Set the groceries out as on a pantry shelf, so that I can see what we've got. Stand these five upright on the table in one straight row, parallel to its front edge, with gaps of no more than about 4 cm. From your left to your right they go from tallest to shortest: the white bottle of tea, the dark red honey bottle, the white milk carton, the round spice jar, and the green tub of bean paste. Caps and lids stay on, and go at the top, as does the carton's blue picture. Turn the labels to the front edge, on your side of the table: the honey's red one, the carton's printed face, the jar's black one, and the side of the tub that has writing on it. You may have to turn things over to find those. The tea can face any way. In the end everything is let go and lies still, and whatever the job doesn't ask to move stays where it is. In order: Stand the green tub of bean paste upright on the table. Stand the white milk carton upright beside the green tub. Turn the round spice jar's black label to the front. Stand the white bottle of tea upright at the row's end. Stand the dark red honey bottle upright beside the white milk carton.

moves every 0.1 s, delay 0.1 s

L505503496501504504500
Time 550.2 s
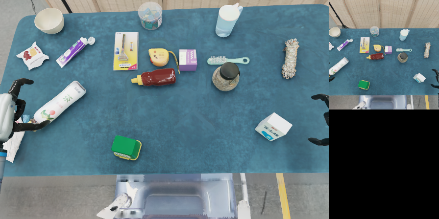C570 R598633291447576538499454589102e621562217 L415620301539574555475451583097e383561222

L510505492503508507500
L516510487505512512500
L520513483507515515500
L523514482508518516500
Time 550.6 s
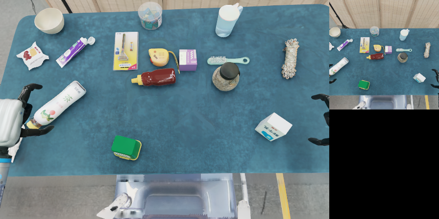C570 R598633291447576538499454589102e621562217 L420622297537575554493444582097e384564221

L523515482509519518500
L521515485510519519500
L521514487510519518500
L518513490510519518500
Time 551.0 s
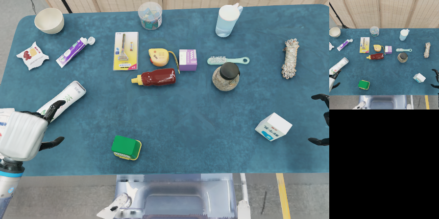C570 R598633291447576538499454589102e621562217 L429628291531577555529437572097e385569223

L518512491510520518500
L517512490510520519500
L518512489510519519500
L519512487509519518500
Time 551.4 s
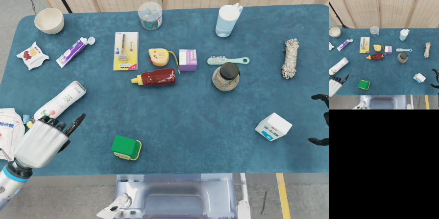C570 R598633291447576538499454589102e621562217 L436633287526577559563440550097e386571228

L520513485508519518500
L520513483508519519500
L521512481508520520500
L523512478507520519500
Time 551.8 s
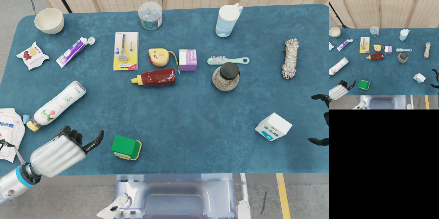C570 R598633291447576538499454589102e621562217 L444638281522575562587457522097e387569234

L524512477507519519500
L524513477508519519500
L524513478508519518500
L521513482506516515500
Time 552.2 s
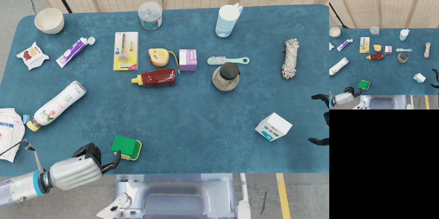C570 R598633291447576538499454589102e621562217 L453643272519573566598482492097e388562240

L519513487505513513500
L514513495504509509500
L511513500502506505500
L506508502501503502500
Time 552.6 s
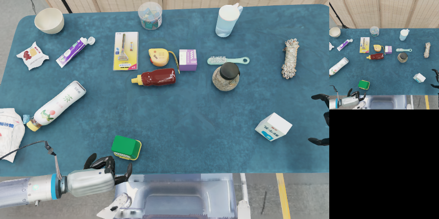C570 R598633291447576538499454589102e621562217 L460648268518571568597499476097e390558245

L502502502
hold
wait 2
L501502503
L502505504
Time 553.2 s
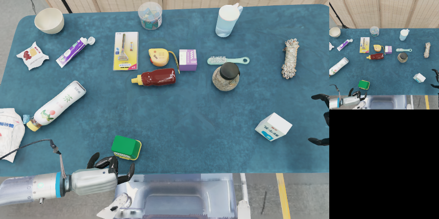C570 R598633291447576538499454589102e621562217 L461649268519571568596500474097e390560246

L503506505
L502506505
L502505505
L502505505
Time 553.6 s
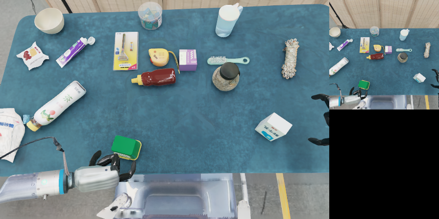C570 R598633291447576538499454589102e621562217 L461652270519571568596500474097e391561247

L503506505
L503506505
L503505505
L502505506
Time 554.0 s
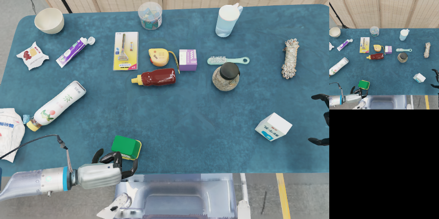C570 R598633291447576538499454589102e621562217 L462654272519571568596500474097e392564248

L502506506
L502504504
L502504504
L502505505
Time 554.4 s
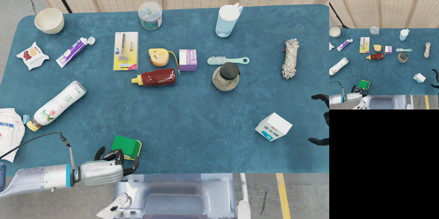C570 R598633291447576538499454589102e621562217 L463656274518571568596500474097e393566249

L502505506
L502505505
L502505505
L502505505
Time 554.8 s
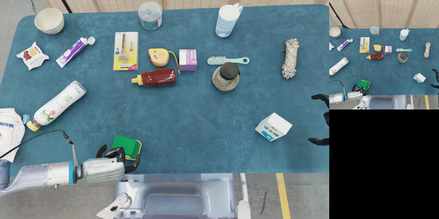C570 R598633291447576538499454589102e621562217 L463658275518571568596500474097e394568250

L502504506
L502505506
L503505506
L503505506
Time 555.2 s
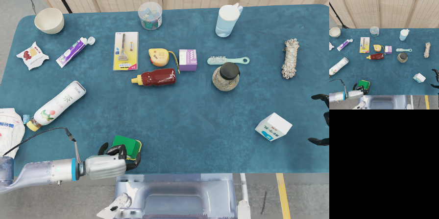C570 R598633291447576538499454589102e621562217 L464660278518571568596500474097e395570251

L502505506
L501503504
L501501502
hold
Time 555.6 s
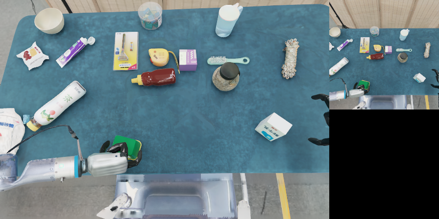C570 R598633291447576538499454589102e621562217 L464662279518571568596500474097e396571251

hold
hold
L501500500501499499460
L501500500501499500460
L500500499500500500460
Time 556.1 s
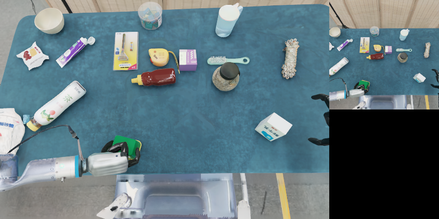C570 R598633291447576538499454589102e621562217 L465662280518570569597500474074e396572251

L500500499499500500460
L500500500500500500460
L500500500500500500460
hold
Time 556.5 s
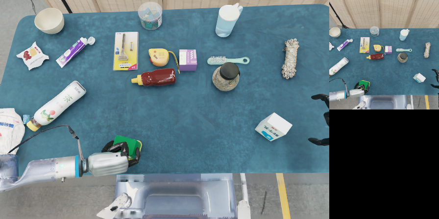C570 R598633291447576538499454589102e621562217 L465662280518570569597500474073e396571251

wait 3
L501493500498498499490
L501487501496497498490
L504483504491494495490
L506482506488491493490
L509482507485488490490
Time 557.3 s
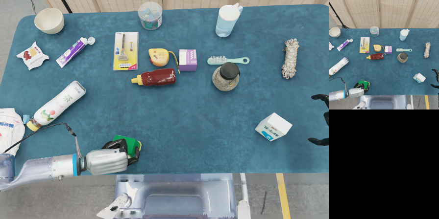C570 R598633291447576538499454589102e621562217 L465658280516577562598494481073e396568252

L510483508482486488490
L510485509482486487490
L509486509482487487490
L508488509481487487490
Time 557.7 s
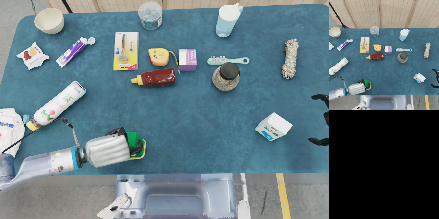C570 R598633291447576538499454589102e621562217 L467653282519588543597477505073e395566252

L509489509481487487490
L509492509482487486490
L509493509482487486490
L507496510481487487490
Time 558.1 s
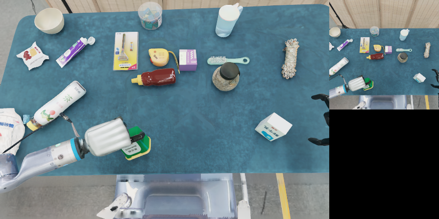C570 R598633291447576538499454589102e621562217 L470651285529593521589466531073e396567253

L506498510481487487490
L509501511482486488490
L512503513482485489490
L518506514481483490490
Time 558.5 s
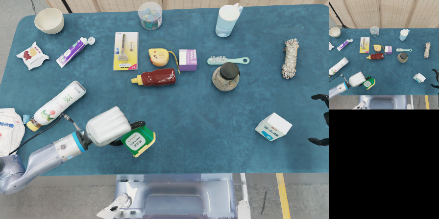C570 R598633291447576538499454589102e621562217 L473651288542591502574465557073e397571253

L522507516481483490490
L529506517481482489490
L532506520483481489490
L539505520484481488490
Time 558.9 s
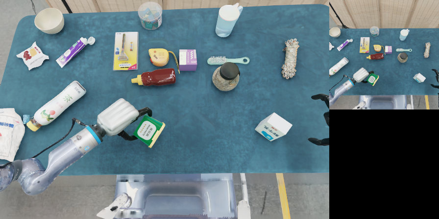C570 R598633291447576538499454589102e621562217 L481655295554583491552475582073e400577253

L540506521484480488490
L542507522484480487490
L544507522485480486490
L540510520489482488490
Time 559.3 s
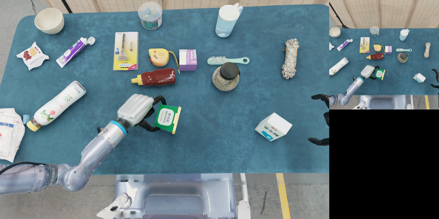C570 R598633291447576538499454589102e621562217 L496660304569572491523490597073e408589253

L534511518491483489490
L522513514494488493490
L515513509497493496490
L506507505499497498490
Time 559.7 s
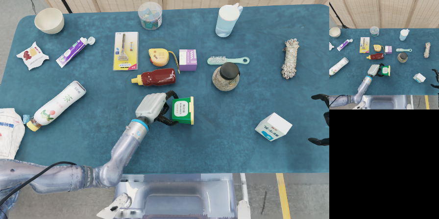C570 R598633291447576538499454589102e621562217 L507665310578563498503500600073e421600252

L503500503
L501497503
L501497502
L501498502
L501498502
L501498501
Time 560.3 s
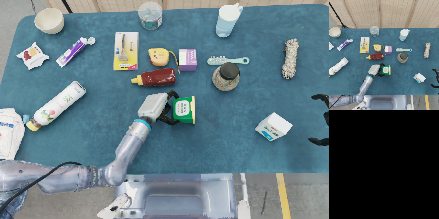C570 R598633291447576538499454589102e621562217 L508667311579562498502500600073e423601252

hold
hold
L500501500499500499490
L500503500
L499507500499501499490
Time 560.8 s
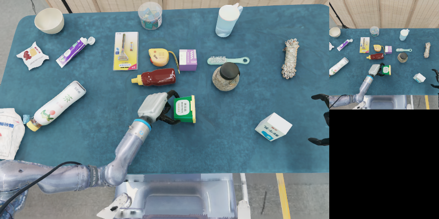C570 R598633291447576538499454589102e621562217 L508666311579561498502501600073e423601252

L499508500
L499509499
L500507499e505499505
L500506499499500500527e504497506
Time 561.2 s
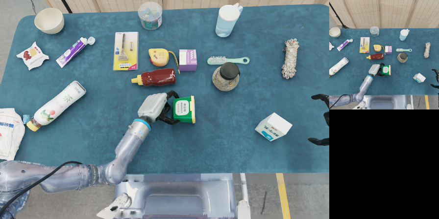C570 R598633291447576538499454589102e621562217 L508669311580560497502501600073e424602252

L499504500500500500527
L498503500500500501522
L498504499500500501506
L499503498
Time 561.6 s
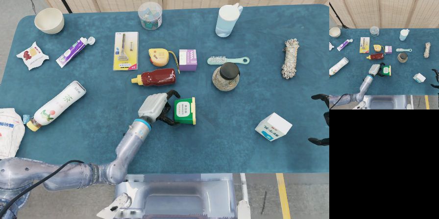C570 R598633291447576538499454589102e621562217 L508669311580559498502501600089e425601253

L499503498
L498503498
L498502499
L499502499
